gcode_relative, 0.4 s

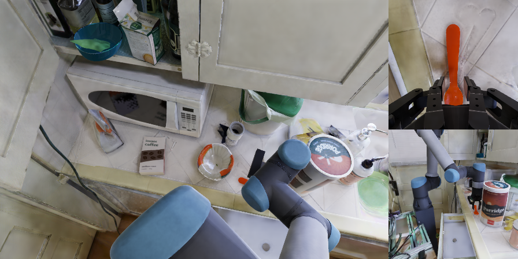R 317 -301 34, 0 0 -100, 79 -62 0, 30. Camera 145 3 883, 46 -13 -88, -26 -97 0

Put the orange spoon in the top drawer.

G91 G1 X0.0 Y0.0 Z-4.2
